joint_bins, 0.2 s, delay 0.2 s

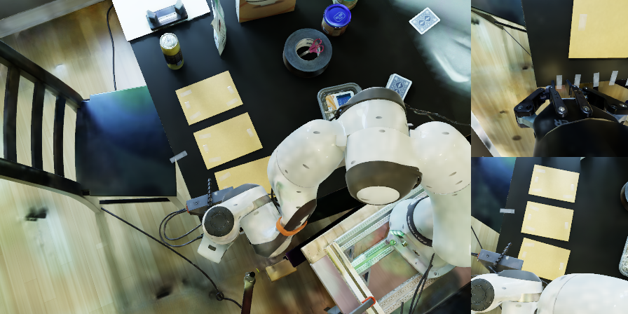R joints 31 41 25 -123 -40 155 -77, 273 463 14, 0 -1 -100, -24 -97 1, 31. Camera 152 485 1383, 22 -12 -97, -54 -84 -1

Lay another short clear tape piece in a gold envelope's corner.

128 128 128 128 128 128 128 90
